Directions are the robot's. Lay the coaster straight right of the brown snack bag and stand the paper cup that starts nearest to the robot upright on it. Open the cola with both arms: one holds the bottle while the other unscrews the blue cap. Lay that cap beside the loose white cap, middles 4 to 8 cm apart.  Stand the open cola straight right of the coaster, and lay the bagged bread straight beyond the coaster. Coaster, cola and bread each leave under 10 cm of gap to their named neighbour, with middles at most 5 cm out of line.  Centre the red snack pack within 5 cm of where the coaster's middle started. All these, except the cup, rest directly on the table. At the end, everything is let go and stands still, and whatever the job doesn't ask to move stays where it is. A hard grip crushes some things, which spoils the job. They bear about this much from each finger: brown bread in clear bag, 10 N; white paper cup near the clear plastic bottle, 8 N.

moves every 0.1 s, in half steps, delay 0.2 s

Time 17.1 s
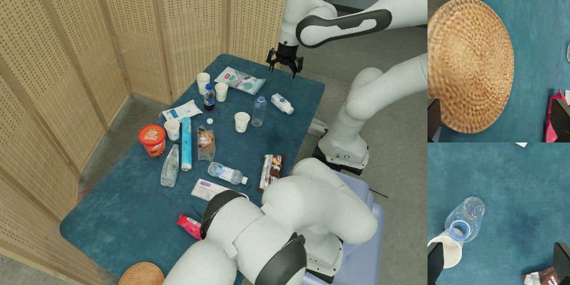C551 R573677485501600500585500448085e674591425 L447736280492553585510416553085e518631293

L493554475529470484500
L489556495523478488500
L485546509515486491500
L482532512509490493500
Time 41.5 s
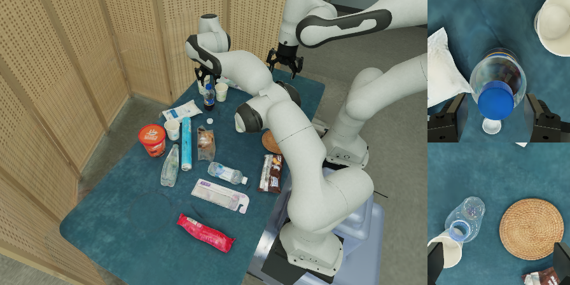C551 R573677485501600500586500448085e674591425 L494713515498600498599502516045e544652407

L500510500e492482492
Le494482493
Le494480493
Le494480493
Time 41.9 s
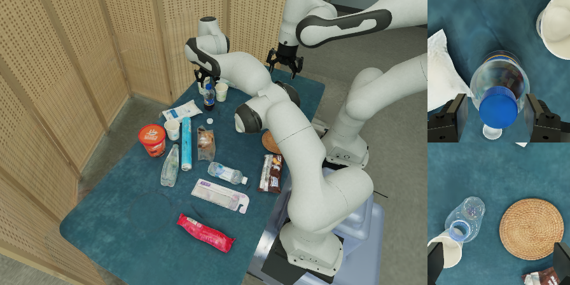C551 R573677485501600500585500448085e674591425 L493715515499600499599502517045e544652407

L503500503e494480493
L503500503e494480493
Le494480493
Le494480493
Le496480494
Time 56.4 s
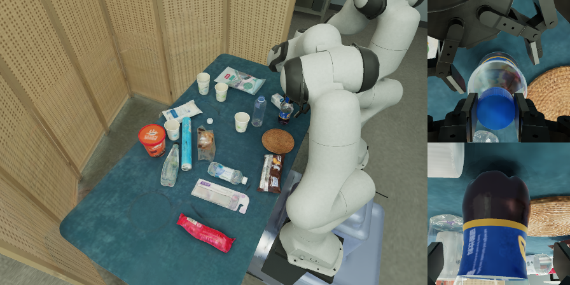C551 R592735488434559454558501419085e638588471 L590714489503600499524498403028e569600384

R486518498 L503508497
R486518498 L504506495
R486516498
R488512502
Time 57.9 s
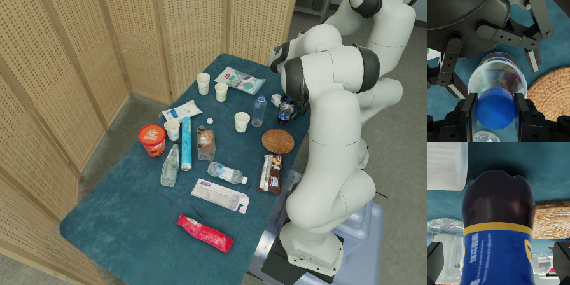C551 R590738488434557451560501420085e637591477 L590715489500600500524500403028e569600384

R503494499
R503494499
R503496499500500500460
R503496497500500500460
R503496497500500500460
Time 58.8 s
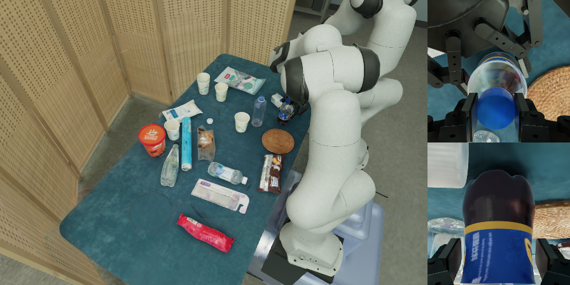C551 R590738488434558452560501420058e637590476 L590715489500600500524500403028e569600384

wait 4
L499500502500454500490
L499500502498408499490
L499500502498370499490
L499500502498356499490
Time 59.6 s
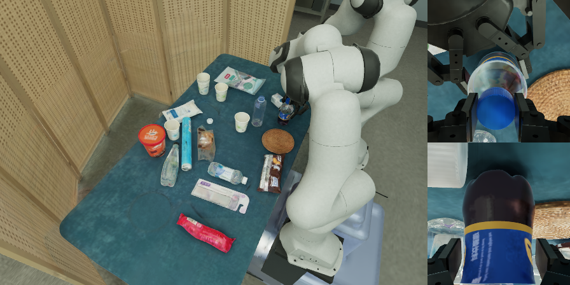C551 R591738488434558452560501420058e637590476 L590715489500600501540500408028e570600384

L499500502500350500490
L499500502501348498490
L498500504501348498490
L498500504501346498490
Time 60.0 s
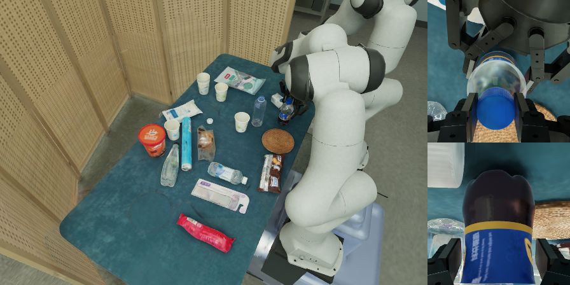C551 R591738487434558452560501420058e637590475 L591715488499600500592501462028e573599383

L498500504501346498490
L499504502501346498490
L501508503502346496490
L501512503502346496490
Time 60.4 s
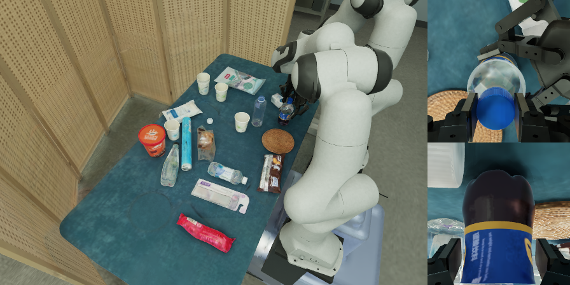C551 R591738487434558452560501420058e637590475 L591714488498600500587501549028e576599383

L501512503500394496490
L503512503502440496490
L503512503500474496490
L503512503501488498490
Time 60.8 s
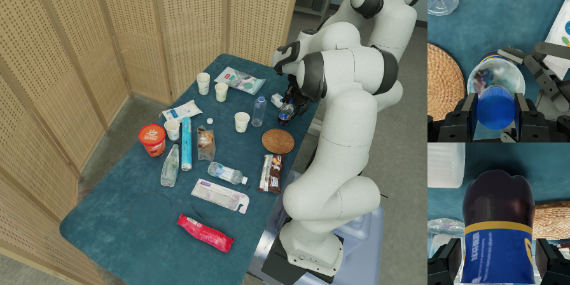C551 R591738487434558452560501420058e637590475 L591713488499600500551501586028e578598382

L503512503501494498490
L503512503
L503512503
L503512503
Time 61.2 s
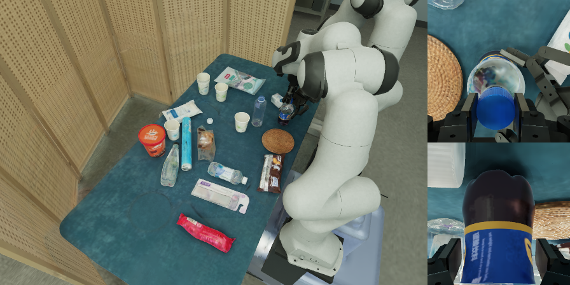C551 R591738487434558452560501420058e637590475 L591713488499600500548501588028e579598382

L503514503
L503514503
L503514503
L503514503
L503514503
L503500503
L503488503
L504468502
R504502502 L506448502
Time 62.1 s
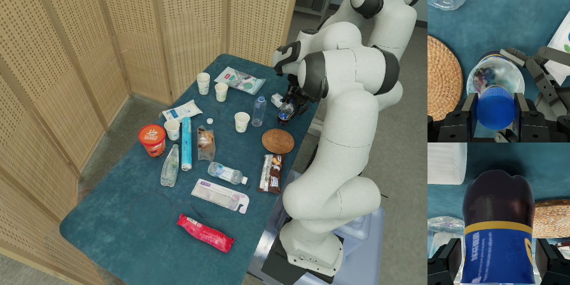C551 R590737487434557452560501420058e637590475 L591713488499600500548501588028e579598382

R506506502 L501404503499506497490
R507506503 L496364505499512497490
R507506503 L468374508499520497490
R507506503 L442404512500526496490
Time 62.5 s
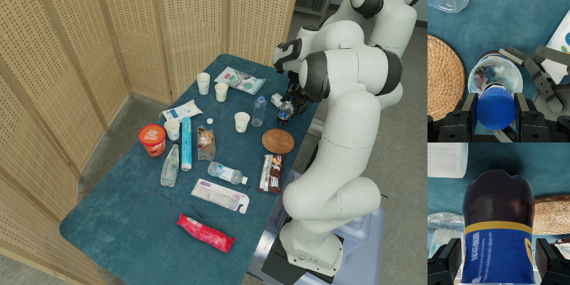C551 R590737487433556451560501420058e637590475 L590705488498600500548501588028e579596379

R506506502 L422442514498528495490
R506506501 L439476511496522494490
R504506500 L439492515496522494490
R503504499 L440498518496524494490
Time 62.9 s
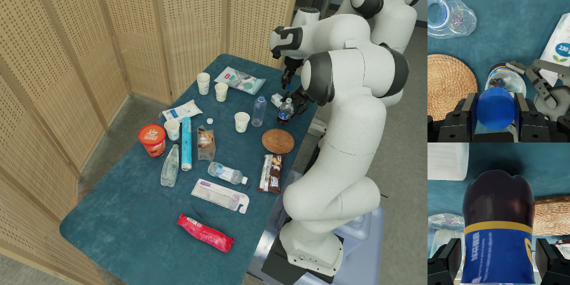C551 R590737488433557452559501420058e637590475 L577693489497600501557500582028e577593375

R502504496 L431500523496528494490
R502502496 L444500524496524494490
R502502496 L438500528496524494490
R502502496 L435502529496526494490
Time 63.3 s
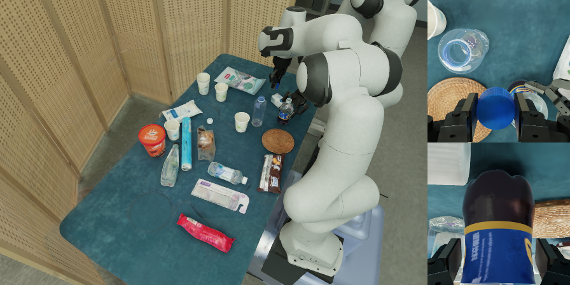C551 R590737488434557452559501419058e637590475 L567693490497600501565501576028e574594375

L427502532498528495490
L442502529498524495490
L437502530498524495490
L433502530496526494490
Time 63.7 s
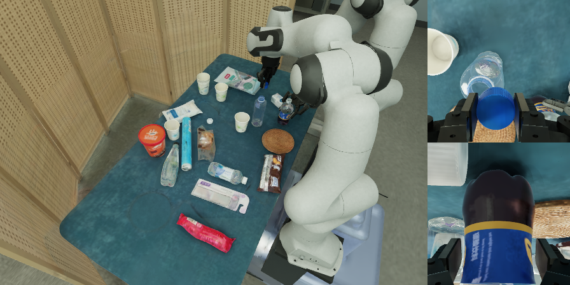C551 R591738488434557452559501419058e637590475 L556693491497600501572501569028e571595377

L423500532496528494490
L436500531498524495490
L434508532498524495490
L432516532498526495490
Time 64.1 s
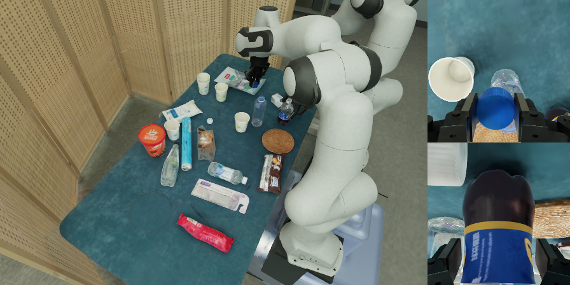C551 R591738488434557452559501420058e637590475 L544694493498600501579501561028e567598380

L426520531498530495490
L439518530498524495490
L439528530498526495490
L439538530497528497490
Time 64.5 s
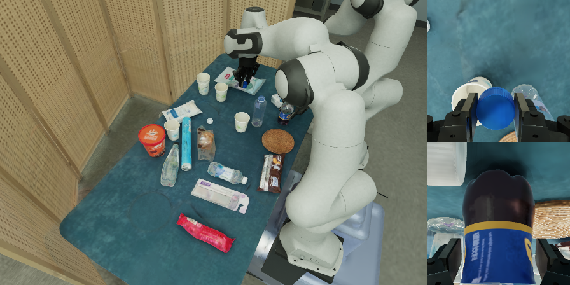C551 R591738488434558452560501420058e637590475 L532696494498600501585501552028e563601383

L435548531497530497490
L446542529497524497490
L445550531499524497490
L445556533501526498490
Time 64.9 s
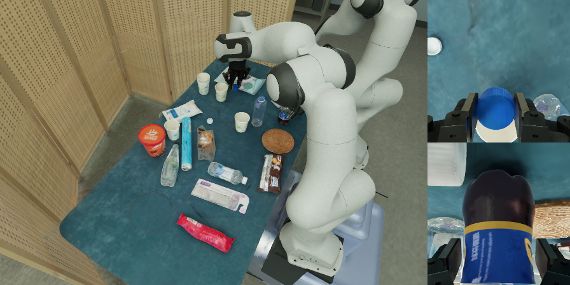C551 R591738488434558452560501420058e637590475 L523702495499600500590501543028e559605386

L439564535501530498490
L449554532501526498490
L446560534502526501490
L446564535502526501490
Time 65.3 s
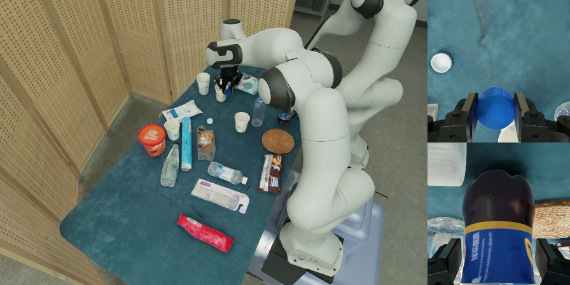C551 R591738488434558452560501420058e637590475 L515711496500600499594500533028e554610390

L441570536502528501490
L451558533502524501490
L458566532502520501490
L467576531502516501490
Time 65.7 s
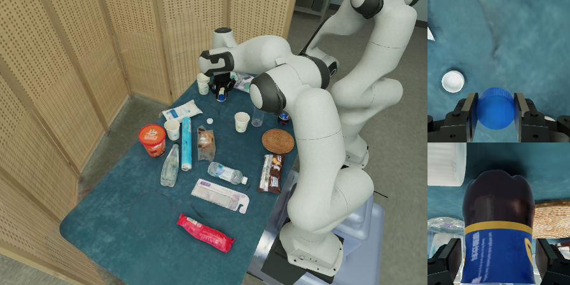C551 R591738488434558452560501420058e637590475 L508720498501600499597500524028e550617394

L472586529502516501490
L479572528502514501490
L484572526502512501490
L487564525504510502490
